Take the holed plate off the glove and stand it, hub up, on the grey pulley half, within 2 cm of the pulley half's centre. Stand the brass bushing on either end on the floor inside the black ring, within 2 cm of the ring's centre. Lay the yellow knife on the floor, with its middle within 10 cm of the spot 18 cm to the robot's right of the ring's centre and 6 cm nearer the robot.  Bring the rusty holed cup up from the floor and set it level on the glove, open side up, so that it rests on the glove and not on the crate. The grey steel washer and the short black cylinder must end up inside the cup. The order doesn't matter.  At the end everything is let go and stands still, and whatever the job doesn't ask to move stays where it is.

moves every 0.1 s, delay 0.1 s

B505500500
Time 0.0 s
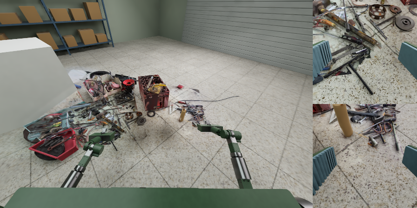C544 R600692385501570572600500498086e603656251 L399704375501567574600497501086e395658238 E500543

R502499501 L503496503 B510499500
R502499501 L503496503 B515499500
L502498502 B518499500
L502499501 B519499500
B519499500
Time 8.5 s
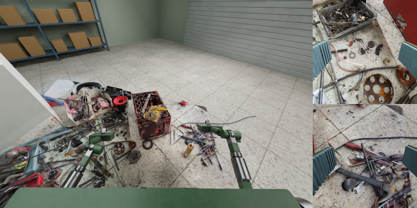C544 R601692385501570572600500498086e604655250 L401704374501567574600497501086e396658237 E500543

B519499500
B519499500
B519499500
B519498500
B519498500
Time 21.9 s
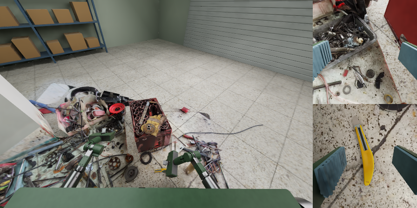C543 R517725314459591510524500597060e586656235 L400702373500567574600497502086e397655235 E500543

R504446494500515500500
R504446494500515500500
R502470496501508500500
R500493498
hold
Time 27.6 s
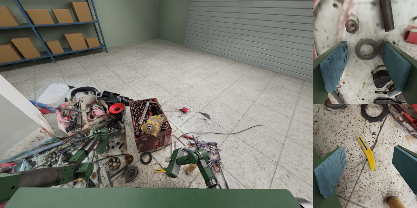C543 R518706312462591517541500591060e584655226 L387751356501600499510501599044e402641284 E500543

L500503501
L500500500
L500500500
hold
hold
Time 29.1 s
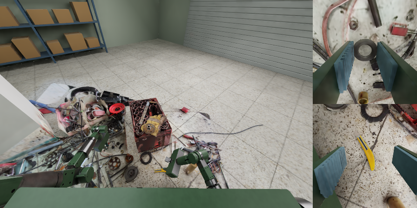C543 R518706312462591517541500591060e584655226 L388741355500600499523501597028e403644279 E500543

L502500496
hold
hold
hold
L499499498501503501490e498503495
L499499492502512503490e492508483
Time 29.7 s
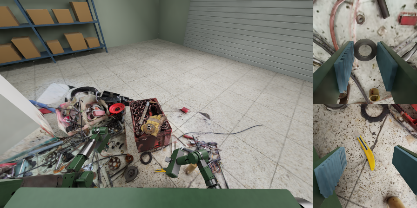C543 R518706312462591517541500591060e584655226 L389741354500600499526501597028e403646274 E500543

L504500482501524504490e484512470
L515501469500534504490e478515460
L530503457500540503490e476515451
L544505445498541500490e476512449
L550505438496538498490e478508453
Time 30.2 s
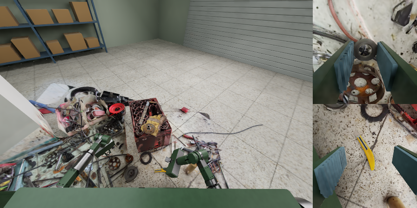C543 R518706312462591517541500591060e584655226 L401741337496600503578502562028e394652256 E500543

L545504442496531496490e483505462
L530502460497520497490e489502475
L511501483499507499490e495501490
L501500497
hold
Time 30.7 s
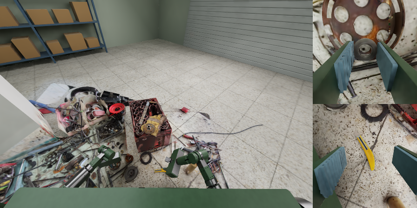C543 R518706312462591517541500591060e584655226 L415742320500600499594500535028e388654244 E500543

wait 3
L500506502
L500512503
L500510503
L500510502
L500513501
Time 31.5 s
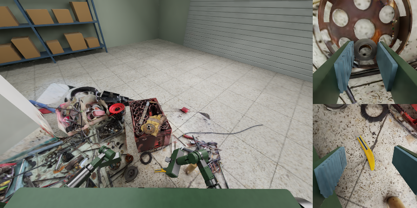C543 R518706312462591517541500591060e584655226 L414746321500600499594501535028e389654245 E500543

L500513500
L500509500
L500506500
L500503500500501500514
L501501500500500500508
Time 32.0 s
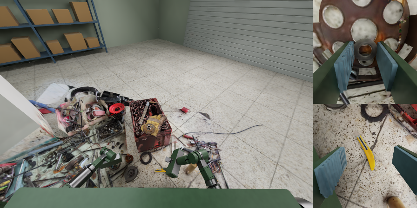C543 R518706312462591517541500591060e584655226 L414751321500600499594501535032e390654246 E500543

hold
hold
hold
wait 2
L499482500
L500464500
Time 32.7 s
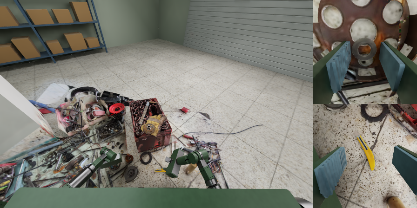C543 R518706312462591517541500591060e584655226 L415749321500600499594500535037e389654246 E500543

L498467516502509500508
L495475530503517499508
L493477536503519499500
L494477536503519499500
L496486521502510500500
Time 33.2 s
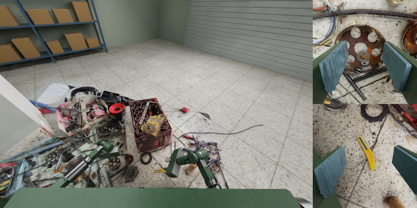C543 R518706312462591517541500591060e584655226 L413733335502600503600498508044e383651253 E500543

L498496507
hold
hold
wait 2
L501500500500501499500e500500500
L501502503500504499500e500499503
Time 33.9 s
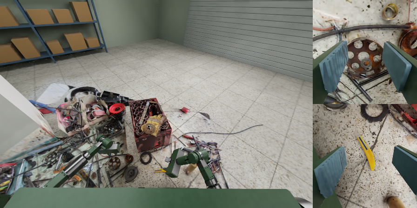C543 R518706312462591517541500591060e584655226 L412732337502600504600498506044e381650258 E500543

L501504507500507499500e500498507
L502506510500510499500e500497510
L502507513500514498500e500496513
L502507516501516498500e500495515
L501507518502517498500e500494517
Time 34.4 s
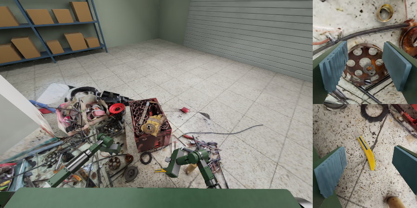C543 R518706312462591517541500591060e584655226 L412735341505600503599496487044e381648262 E500543

L501507519502519497500e500493519
L500507521502520497500e500492521
L499507523502520498500e501491523
L498506524503520498500e501490523
L497504525504519497500e500490521
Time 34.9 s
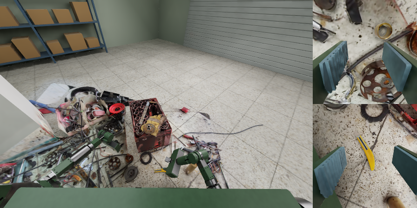C543 R518706312462591517541500591060e584655226 L412740353511599504585492448044e381644273 E500543

L495504524504519498500e500490520
L494503523505518499500e501490520
L494501522505516499500e500490518
L493501521504515499500e500490518
L493500520504513499500e501490517
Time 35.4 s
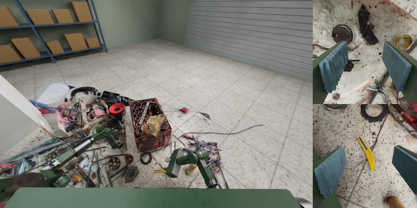C543 R518706312462591517541500591060e584655226 L409742364516599507563496423044e381639282 E500543

L494499517504511499500e500492513
L495499513503509499500e500494510
L496499510502506500500e500495507
L498499506502503500500e500497504
L500499502e499499501
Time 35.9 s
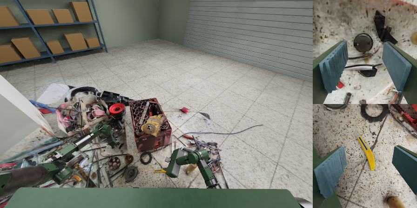C543 R518706312462591517541500591060e584655226 L407741370518598509552499415044e381636288 E500543

hold
hold
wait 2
L501506501
L502512502500501500500
L503510502
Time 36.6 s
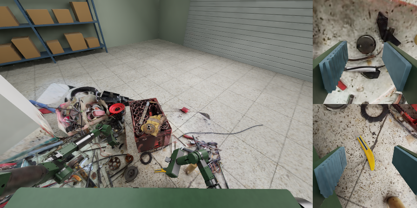C543 R518706312462591517541500591060e584655226 L407744370518598510551499414044e382635289 E500543

L503509502
L501512501
L501514500
L501509501
L501505501
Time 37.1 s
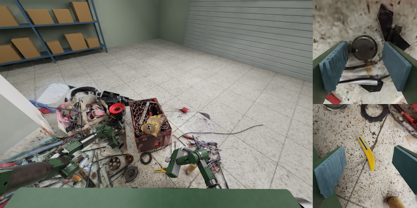C543 R518706312462591517541500591060e584655226 L407749370518598510550499414044e387634292 E500543

L500502500500500500460
L500501500500500500460
L500501500500500500468
L500500500500500500468
L501500500500500500468
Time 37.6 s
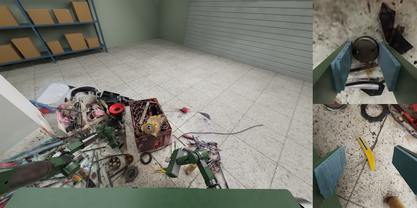C543 R518706312462591517541500591060e584655226 L407750371518598510550499414032e387634292 E500543

L500484499
L500468500
L502468481500492500490
L508471463500484500490
L504488469499490501490
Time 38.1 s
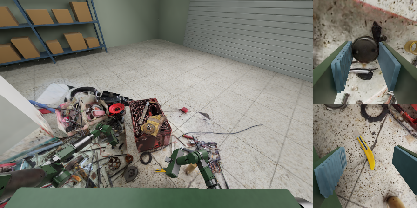C543 R518706312462591517541500591060e584655226 L410737367518598512558500419032e380638284 E500543

L500499490
hold
hold
hold
L502501499e502501499
L507502497500496499490e507505495
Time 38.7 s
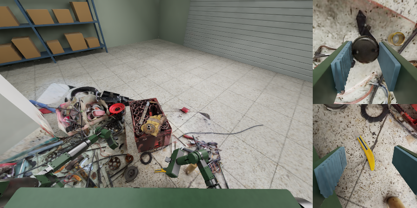C543 R518706312462591517541500591060e584655226 L410736361516598512562500422032e378642274 E500543

L513503494500490499490e513510488
L517504490500485498490e520514482
L519504487500482498490e525517476
L518505484500478498490e530518471
L515504481500474498490e533518467
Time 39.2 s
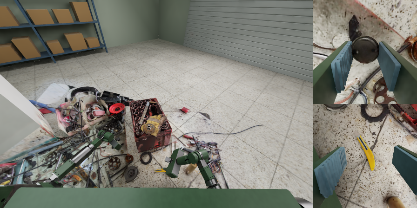C543 R518706312462591517541500591060e584655226 L418737357514597518583498444032e388648265 E500543

L509504477499472498490e535516464
L503504474499470499490e537513462
L497504470499469500490e537510461
L491504467499469500490e535507462
L487504466498471501490e532504465
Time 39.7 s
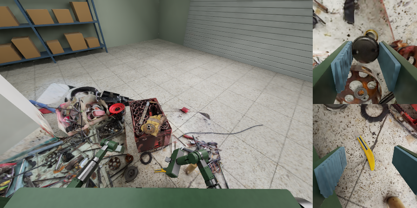C543 R518706312462591517541500591060e584655226 L418739344503597522600497499032e405655247 E500543

L485504467498474502490e529502470
L486503471499478502490e524500475
L489502476499483501490e517499481
L494501485499490501490e510499489
L498501494500497500490e504500496
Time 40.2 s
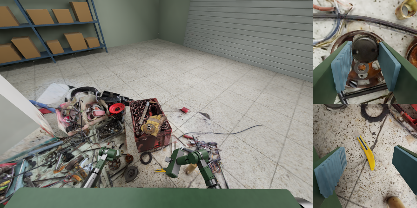C543 R518706312462591517541500591060e584655226 L411740331493598519594500534032e416655235 E500543

hold
hold
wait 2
L500506500
L500512499499500501490
L500510499
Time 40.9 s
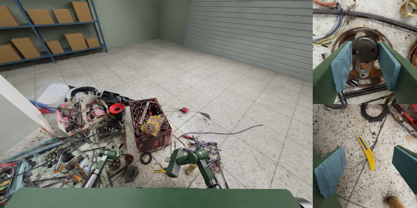C543 R518706312462591517541500591060e584655226 L411742330493598519594500534032e417655234 E500543

L501510500
L501512501
L500512500
L499508500
L500506500e494501501
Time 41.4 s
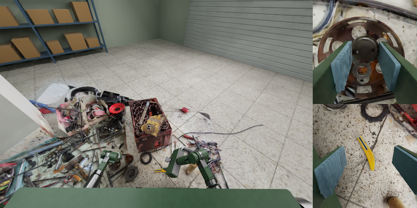C543 R518706312462591517541500591060e584655226 L412748329493598518594501534032e416655235 E500543

L500503500500500500514e494501501
L499501500500500500508
hold
hold
hold
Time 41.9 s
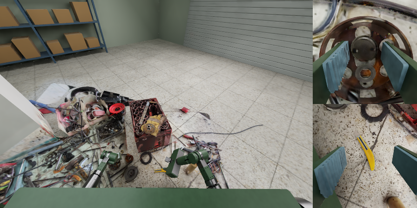C543 R518706312462591517541500591060e584655226 L411749329492598518594501535040e415655235 E500543

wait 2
L500482500
L500464500
L504471507504507501500
L508485514507515501500
L504494508504510501500
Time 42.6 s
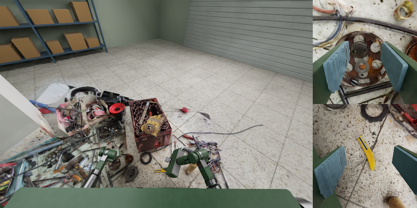C543 R518706312462591517541500591060e584655226 L413738332493597523596500528040e415655234 E500543

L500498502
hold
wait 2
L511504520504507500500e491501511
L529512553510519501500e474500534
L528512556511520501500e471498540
